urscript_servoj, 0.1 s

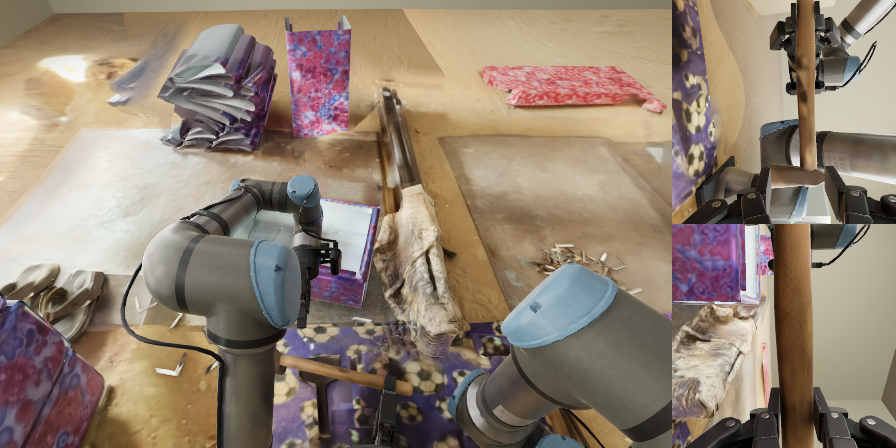R joints 37 -97 -123 -139 54 89, 149 -57 300, 97 -25 1, -1 1 100, 28. L joints -100 -124 -82 -148 83 90, 301 119 286, -99 3 -9, -9 2 100, 48. Camera -80 52 1005, 68 -2 -73, -3 -100 0
servoj([0.6525, -1.6885, -2.1529, -2.4313, 0.9344, 1.5534]) # right
rq_move(174) # right
servoj([-1.7511, -2.1579, -1.4336, -2.5804, 1.4490, 1.5686]) # left
rq_move(116) # left

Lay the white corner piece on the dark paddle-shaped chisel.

rq_move(255) # right
servoj([-1.5872, -2.0870, -1.4050, -2.3829, 1.4541, 1.5684]) # left
rq_move(117) # left
